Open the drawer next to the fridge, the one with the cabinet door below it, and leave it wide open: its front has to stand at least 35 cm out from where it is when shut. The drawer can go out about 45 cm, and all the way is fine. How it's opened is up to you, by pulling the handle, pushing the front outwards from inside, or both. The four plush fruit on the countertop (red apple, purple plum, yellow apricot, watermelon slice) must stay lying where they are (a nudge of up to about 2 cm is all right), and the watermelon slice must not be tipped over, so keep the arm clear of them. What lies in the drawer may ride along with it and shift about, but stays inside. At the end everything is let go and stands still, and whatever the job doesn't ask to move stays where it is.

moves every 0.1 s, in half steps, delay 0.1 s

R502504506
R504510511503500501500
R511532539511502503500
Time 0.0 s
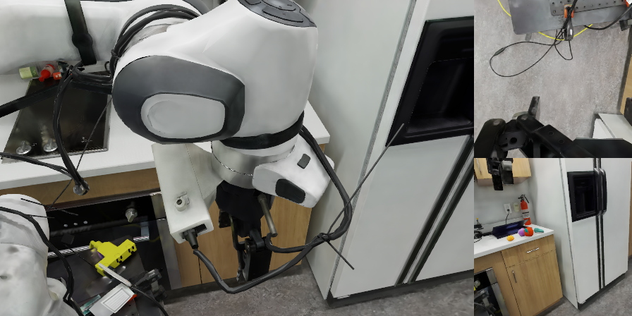C542 R497617330490599499470498595088e386550319

R519554565520502504500
R531584599531504505500
R539606620538506506500
R543620631540506508500
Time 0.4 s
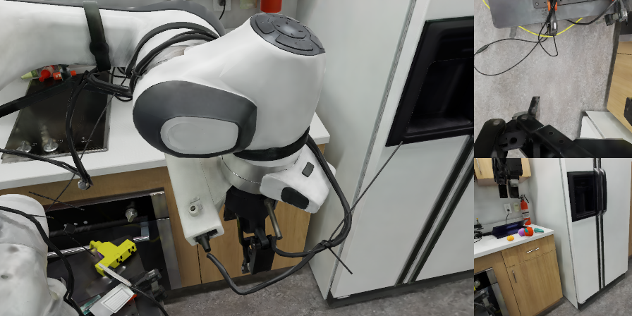C542 R499624340488599508470488595088e390548319

R544624635543508509500
R545622637543506509500
R544620635545506508500
R546618634542506507500
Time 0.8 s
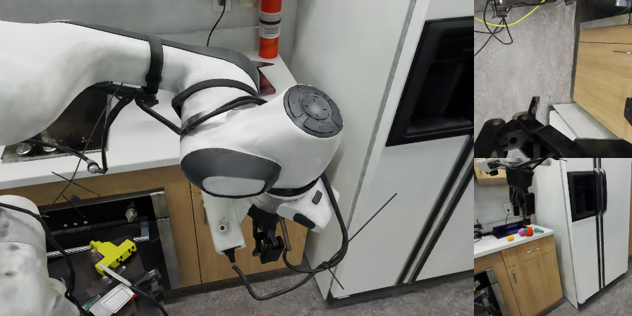C542 R505642361484594530475466591088e403546321

R546618634542506507500
R546618634542504507500
R549620636542504505500
R553620634540504506500
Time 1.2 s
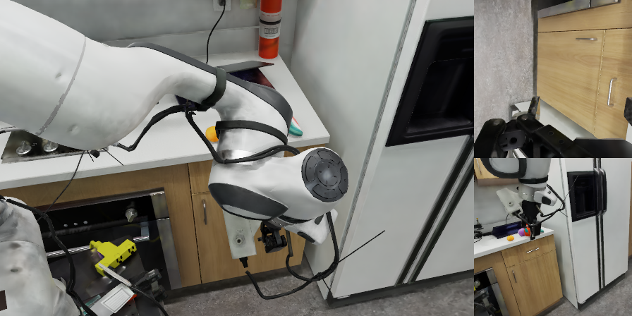C542 R509659383480583552480445581088e420545329

R557620635539504504500
R560620638539504504500
R560620643539504504500
R553618649540504506500
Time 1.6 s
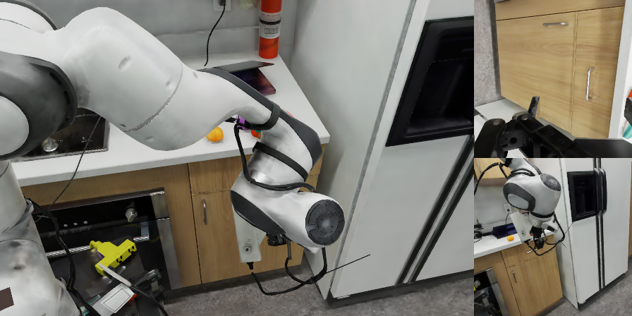C542 R513676403479569569485428567088e440551342

R549614654542502507500
R546610658544502506500
R544606658546502506500
R539598656546504506500
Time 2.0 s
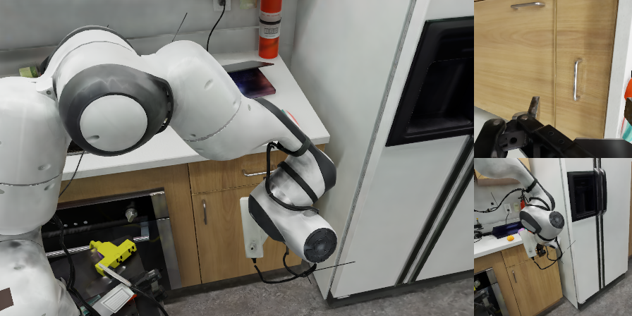C542 R516691423479555580489417554088e457563355

R536590654546504506500
R529568634542504505500
R525550614535504505500
R524526579526504502500
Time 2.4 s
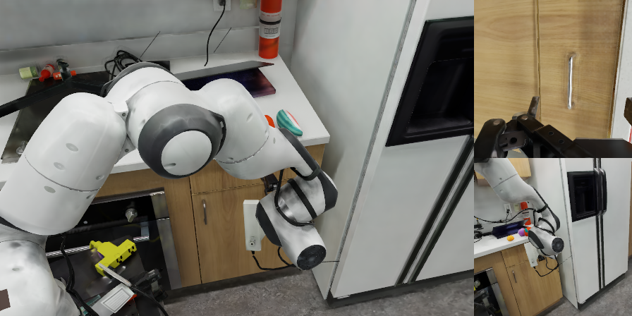C542 R518706446478537590493407537088e471581365

R523508549519504500500
R523492526514504498500
R521486512510504499500
R518484504510504499500
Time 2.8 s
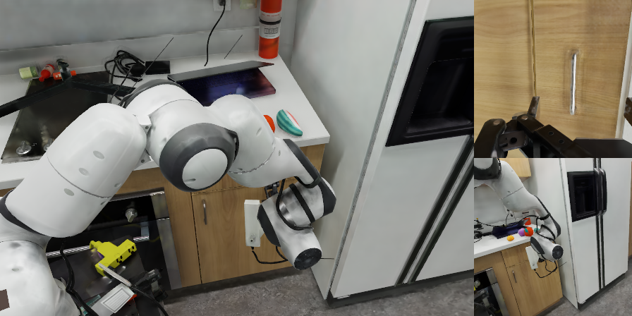C542 R518711456478529593495404529088e475591368

R514486504508502499500
R511488503508502499500
R509490503506502500500
R507492502506502498500
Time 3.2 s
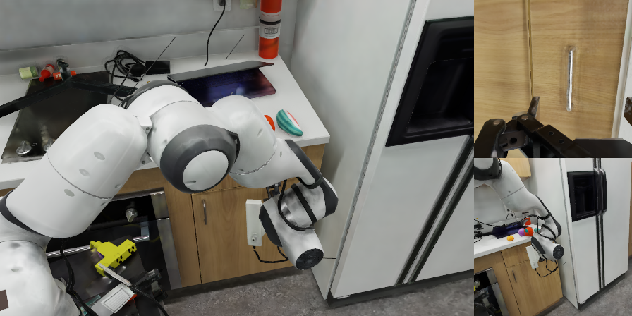C542 R520710456478528594495404527088e476591368

R505496503
hold
hold
hold
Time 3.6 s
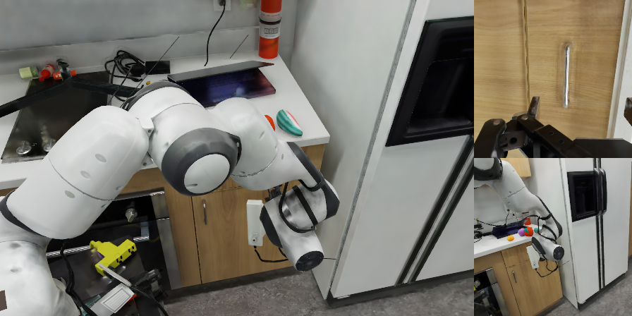C542 R520709456479526594495403525088e476592367

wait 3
R496504508500500500494
R495508516500500500494
R490518546498500501477
R484530573498498501482
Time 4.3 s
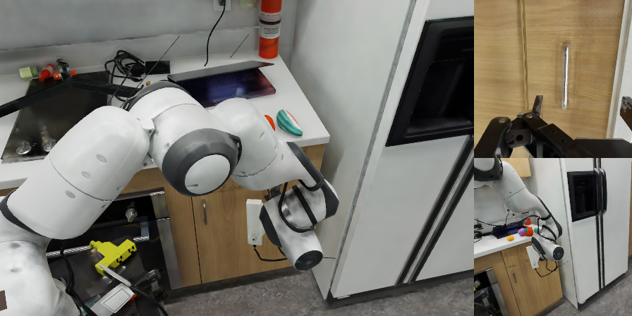C542 R520709458479525595495403524080e476592368

R481540590496498499467
R478548600494498500477
R483546590493498498476
R489542575494498500485
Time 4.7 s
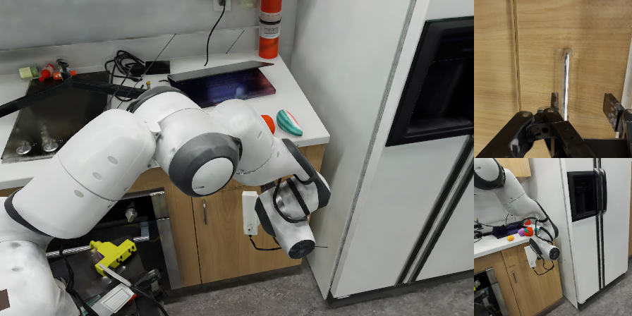C542 R517712469478523595495403522048e476597372

R499532549494500500491
R506524530492502501500
R509518514492502501464
R507512508492502503465
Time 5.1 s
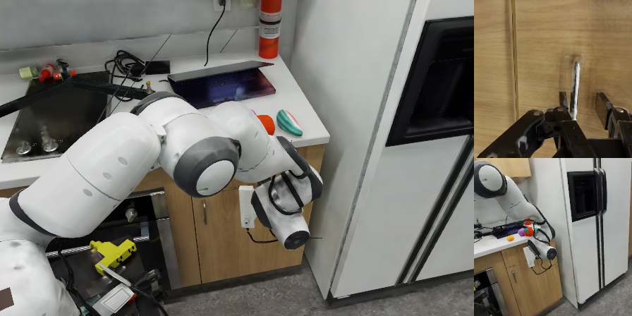C542 R515715477477523595493403522035e476602375

R506510504492502503465
R503510503492502503474
R502504506492502503483
R503496508494502502491
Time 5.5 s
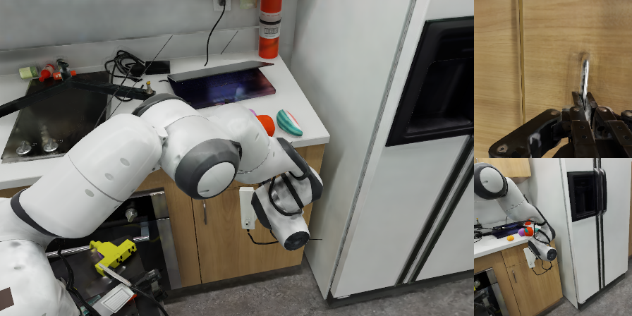C542 R515717477478524594493403523009e476603376

R503496508494502502491
R503496508494502502491
R502496506
R502496506
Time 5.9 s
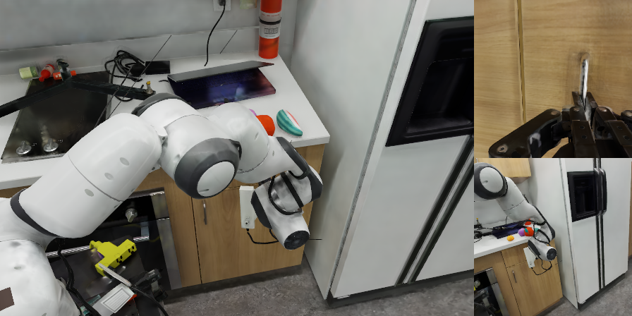C542 R515717477478524594495403524009e476603376

R502496506
R502496506
R502496506
R502496506
R502496506
R502498499
R503498495
R509500470
R513500445
R522500402
R532500361
R540500322
R547500297
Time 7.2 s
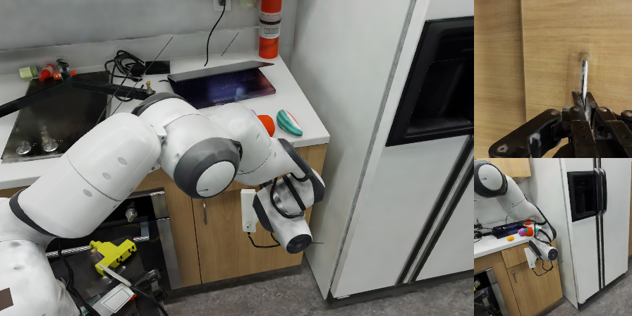C542 R517717471477525594495403525009e477601374

R550500288
R550500288
R550500294
R549500303
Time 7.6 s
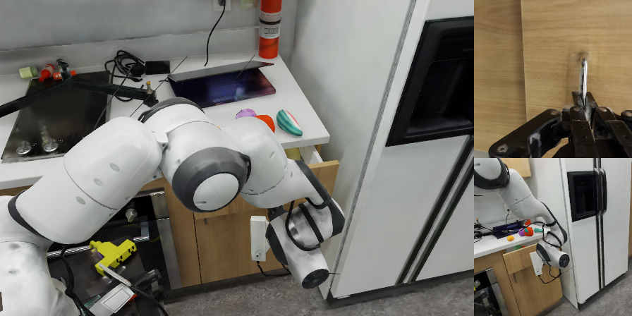C542 R522717446476525594496403525009e481598364

R549500309
R548500314
R549500315
R549500317
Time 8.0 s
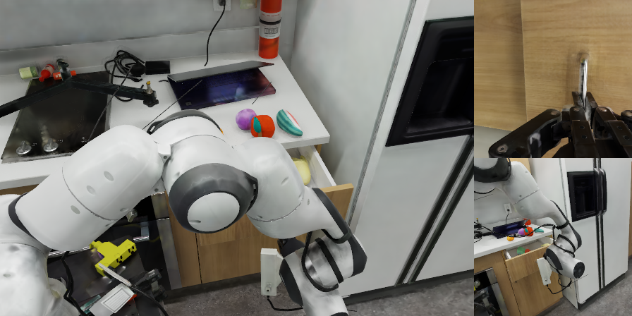C542 R527717425476525594496403525009e484597355

R550498319
R549498324
R546498340
R543498355
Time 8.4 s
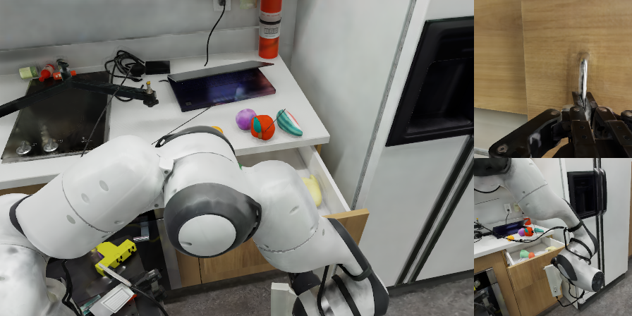C542 R532717398477527594496404527009e487597344

R536498385505500496491
R531498410505498496491
R525498441505498496491
R521498461505498496491
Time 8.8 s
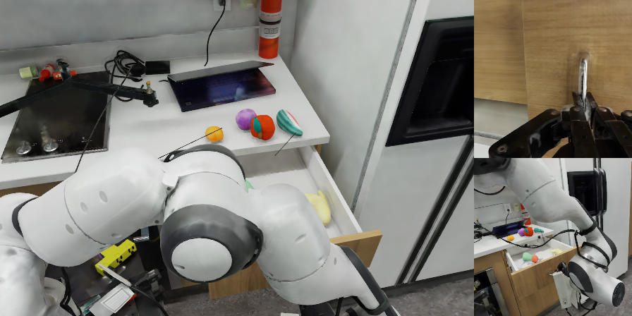C542 R536717383478528593496404528009e488599337

R518498477505500496491
R515498482505500496491
R515498482505500496491
R515498482505500496491
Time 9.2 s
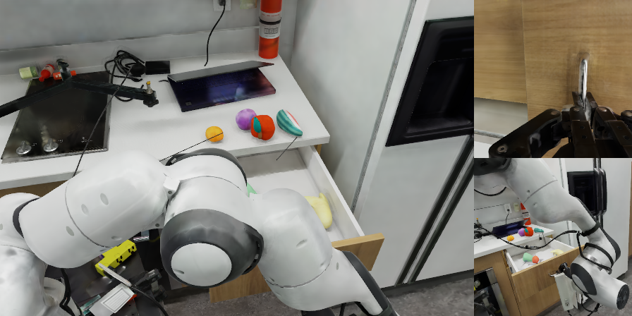C542 R536717381477528593496404527009e489599336

R515498482505500496491
R515498482505500496491
R515498482505500496491
R515498482505500496491
R515498482505500496491
R515498482505500496491
R515498482505500496491
R515498482505500496491
R515498482505500496491
R508498491505500496540
R502500499505500496540
R500498494505500496540
R494500487506500498540
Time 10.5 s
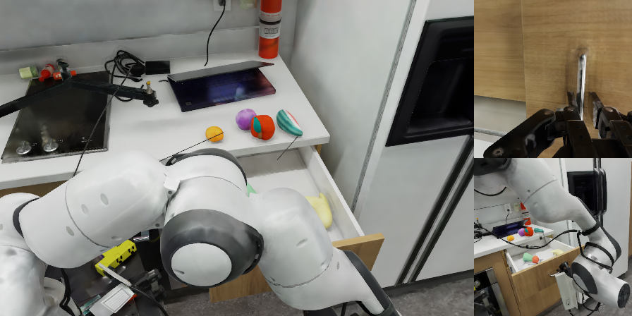C542 R538717381478528594495404527023e489599336

R494496464504500501540
R500490441504500501540
R503484421504500501540
R502478409506498500534
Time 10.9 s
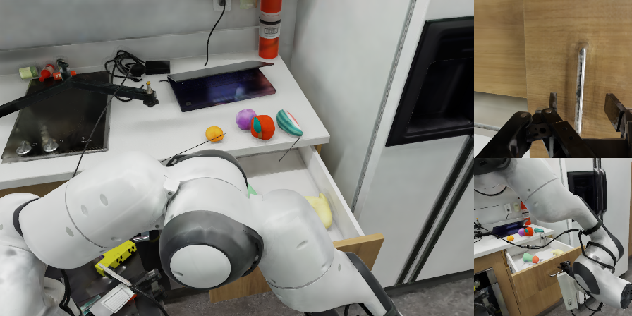C542 R539717380479528594494404528054e489599335

R493480422507496502525
R487486441505494503516
R481494466506494504507
R477498482504492505500
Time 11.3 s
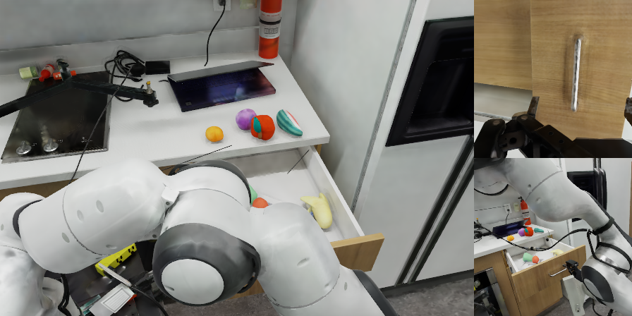C542 R543714369482528594493404527088e489599330

R473500490504492505500
R473502490504492505500
R473502490504492505500
R473502490504492505500
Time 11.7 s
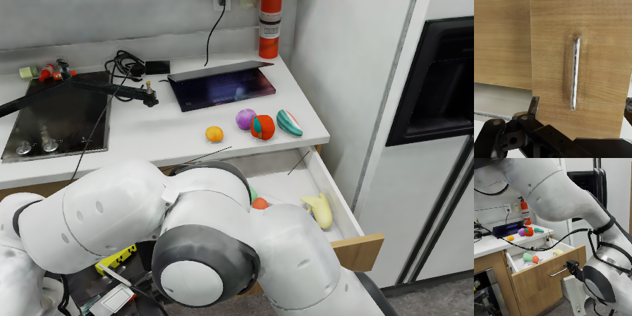C542 R543713368481528594493404527088e489599330

R480502490503494503500
R488502489
R495502491
R500500494
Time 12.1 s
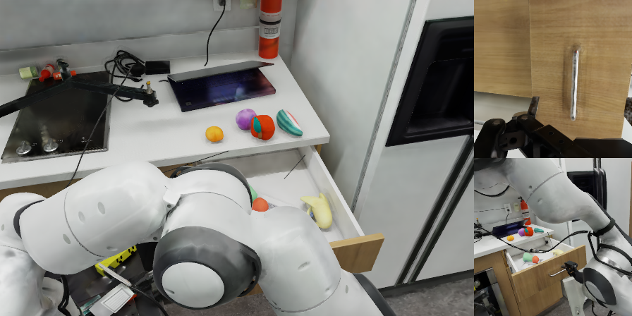C542 R539714367477526594495404526088e489600329

hold
hold
hold
hold
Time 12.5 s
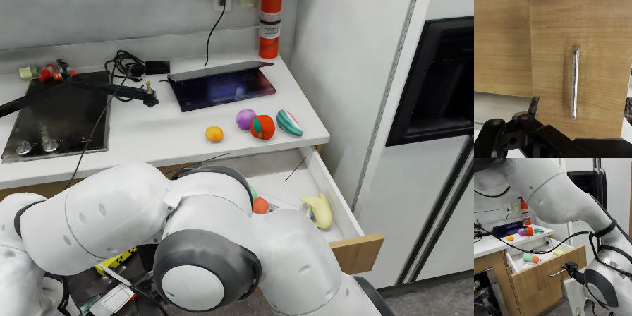C542 R540714367477526594495403526088e489601329

hold
hold
hold
hold
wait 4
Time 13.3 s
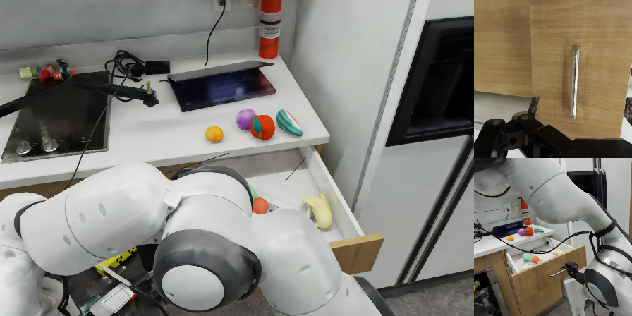C542 R540714367477526594494403525088e489601329

hold
hold
hold
hold
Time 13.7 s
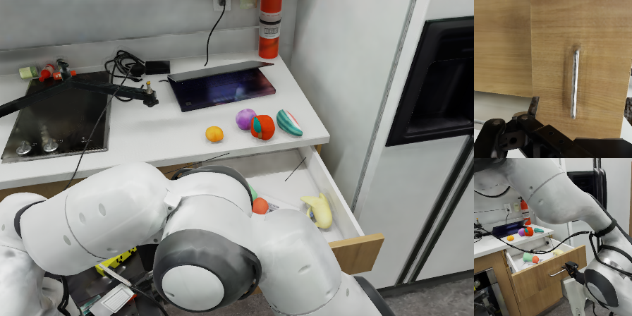C542 R540714367477526594494403525088e489601329

done
